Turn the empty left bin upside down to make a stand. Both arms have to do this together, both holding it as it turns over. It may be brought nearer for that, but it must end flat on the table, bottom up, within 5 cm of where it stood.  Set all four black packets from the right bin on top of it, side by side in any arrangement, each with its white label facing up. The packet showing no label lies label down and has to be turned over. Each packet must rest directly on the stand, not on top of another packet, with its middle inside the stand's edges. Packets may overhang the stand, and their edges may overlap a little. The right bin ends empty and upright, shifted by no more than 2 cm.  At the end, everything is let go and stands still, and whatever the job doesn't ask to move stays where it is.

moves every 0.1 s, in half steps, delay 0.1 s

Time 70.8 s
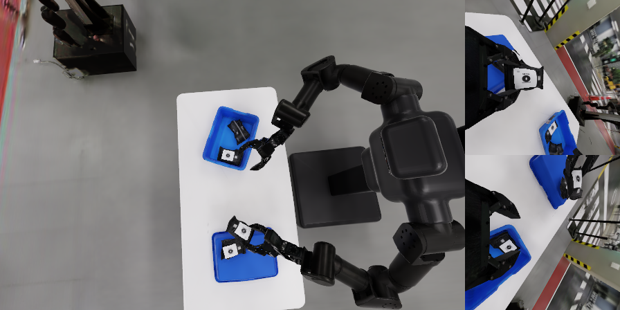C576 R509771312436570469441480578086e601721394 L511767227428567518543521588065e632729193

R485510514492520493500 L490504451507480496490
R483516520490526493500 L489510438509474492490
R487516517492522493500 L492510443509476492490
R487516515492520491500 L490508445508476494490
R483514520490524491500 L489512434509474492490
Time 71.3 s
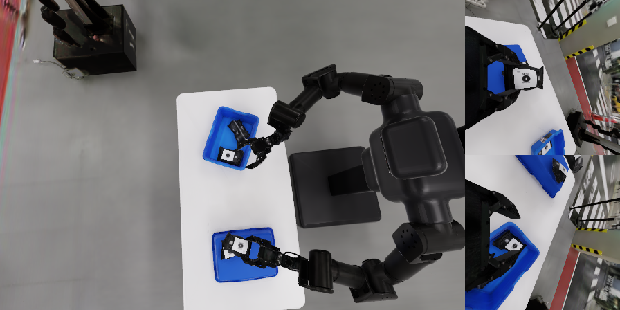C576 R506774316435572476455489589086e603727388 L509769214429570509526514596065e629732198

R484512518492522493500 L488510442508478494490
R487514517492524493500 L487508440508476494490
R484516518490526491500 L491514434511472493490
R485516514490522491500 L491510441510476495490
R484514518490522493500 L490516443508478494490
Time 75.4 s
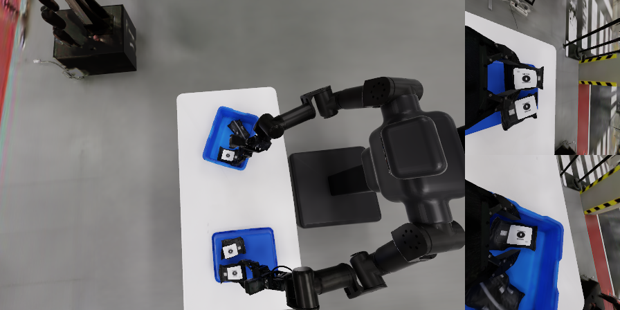C576 R493809328442581494505510599082e601735370 L505786187436576494490500599066e622734203

R496514501499500498500 L500512500
R498516501e486492504 L500512500
R496514501e486492504 L499512502
R499510504 L501508502
R499506502 L501510502
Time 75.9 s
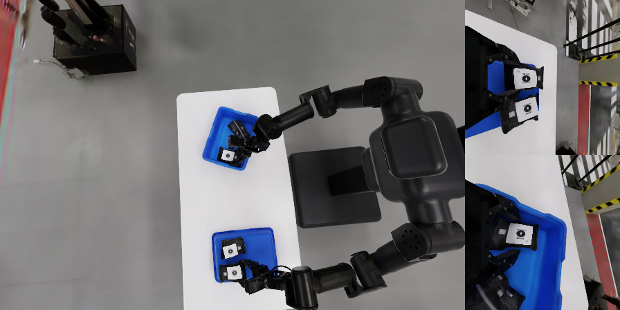C576 R492812328443582494505511599082e599734370 L505789187436577494490500599066e622734204

R501506502 L499512502
R501506504 L499516502
R501508504 L501516502
R501512504 L501510502
R501514504 L501504502
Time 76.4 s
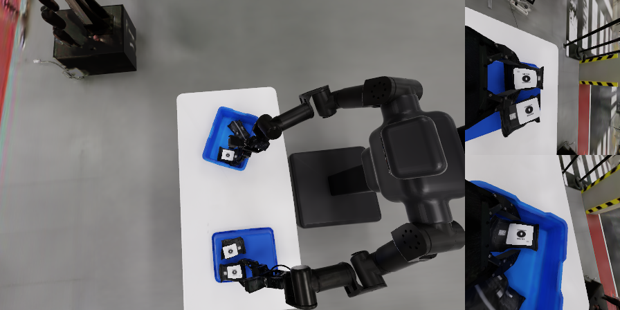C576 R492814329443582494505511599082e599734370 L505792187436577494490500599066e623734204

R501508502 Le498496493
hold
hold
hold
hold
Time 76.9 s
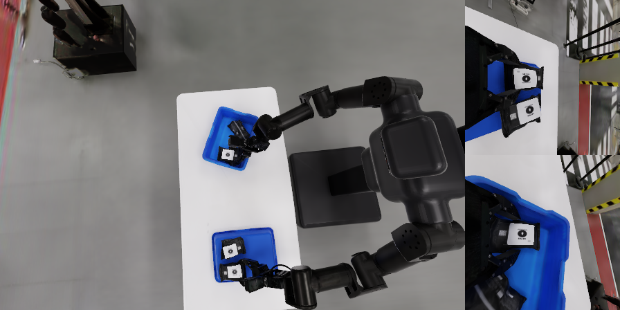C576 R492815329443582494505511599082e599734370 L505792187436576494490500600066e623734203

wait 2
R502500509
R504500516
R504502514
R504502514
R506502514
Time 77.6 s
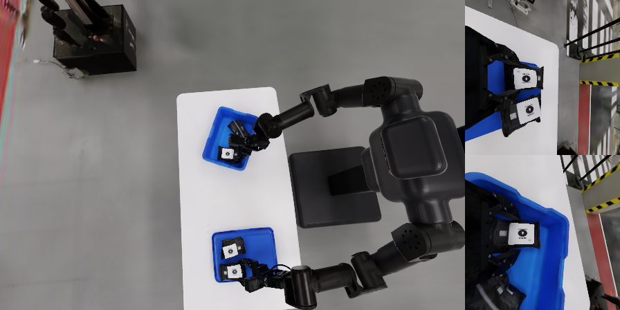C576 R493814331443582494505511599082e600734371 L505792187436576494490500599066e623734203

R506502516
R510502509507504496520
R511500503514508496520
R509498492513508500516
R507500492513508500507
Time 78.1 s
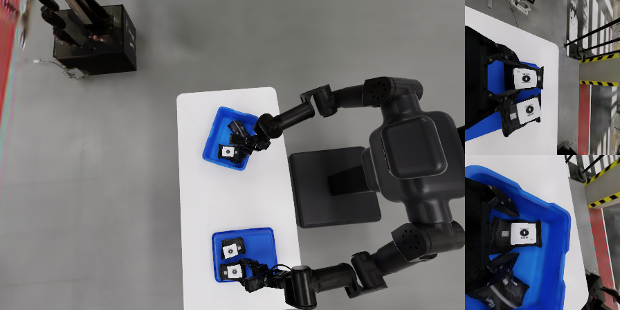C576 R494814334444583503510503599100e600734370 L505792187436576494490500599066e623734203

R508504494507504498500
R504504493
hold
hold
R500500500500500500460 L500500500500500500516
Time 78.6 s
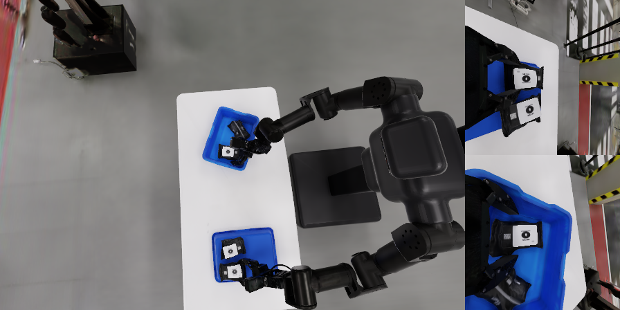C576 R495815333444583507512500599102e600735368 L505792187436576494490500599066e623734203

R500500500500500500460 L500500500500500500516
R500500500500500500460 L500500500500500500514
R500500500500500500464 L500500500500500500506
R502502501500500500478
R502504501500500500481
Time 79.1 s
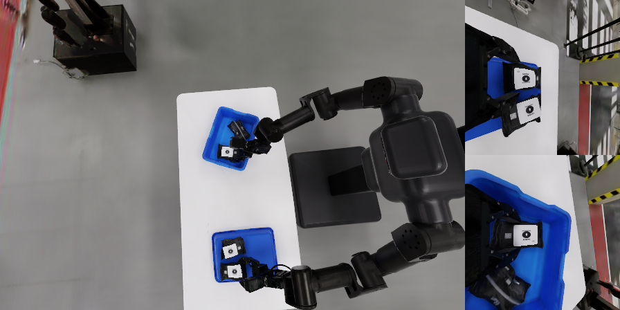C576 R495814333444583507511500599065e600735368 L505792187436576494490500599081e623734203

R502504501500500500481
R504502501500500500481
R504474501 L504474499
R504446501 L510448501
R498406501503488505490 L511412499
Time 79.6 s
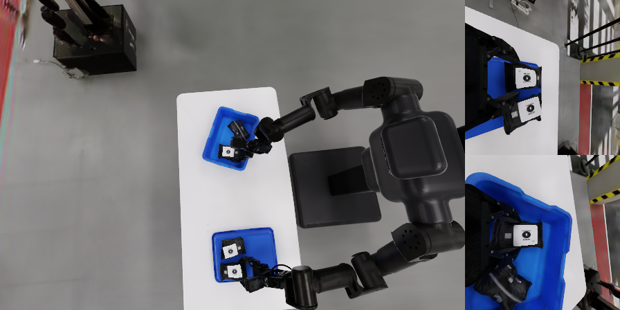C576 R496810333445583507511499599065e601734371 L506788188437577494490500600081e623734202

R499386502505476510490 L514396502
R501394504507474511490 L510412516496510505500
R504414501507474511490 L507438531493520508500
R503430497508478509490 L515468534492520506500
R508438488510474509490 L518480545490524505500
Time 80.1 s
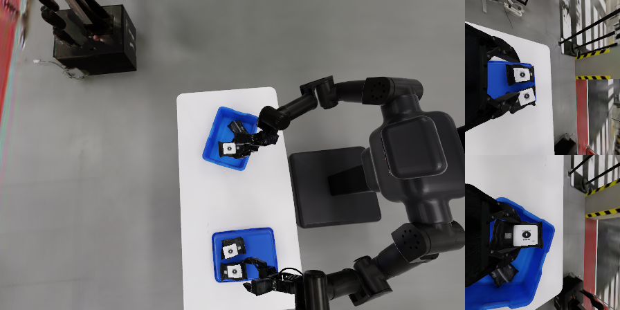C576 R498789333440580499490494599065e601730381 L509770192433575498500503600081e626731197

R508440475509468511490 L516486557489532507500e546474453
R508454467509464513490 L519488562489534509500e547468447
R510468461511464514490 L521492556487532509500
R517476459511464512490 L520492565487534509506
R516476455511464512490 L521490563487534509506
